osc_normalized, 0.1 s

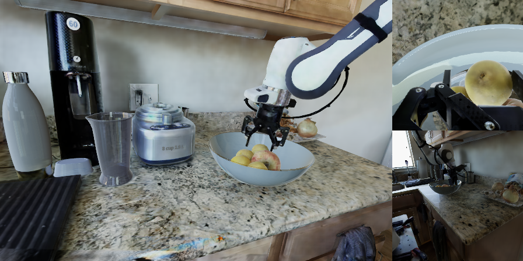R 554 212 61, 15 0 -99, -80 -59 -12, 75. Camera 79 658 307, 87 -38 -30, -39 -92 6

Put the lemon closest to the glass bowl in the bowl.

[0.000, -0.001, 0.012, 0.000, 0.000, 0.000, -0.70]
